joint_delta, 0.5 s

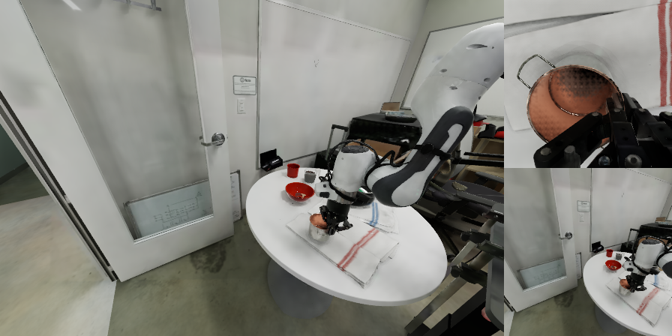R joints 6 54 13 -111 -32 161 -38, 523 216 77, -1 0 -100, -99 15 1, 4. Camera 345 728 577, 72 -53 -45, -59 -81 1

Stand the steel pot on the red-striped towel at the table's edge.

R516511468472477557506496
